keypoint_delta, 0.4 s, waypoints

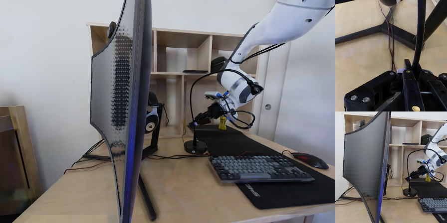R 126 163 551, -85 52 -1, -1 0 100, 8. Camera 342, 0 17 99, 100 0 0

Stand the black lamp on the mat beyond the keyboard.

R634498566496487576509487559
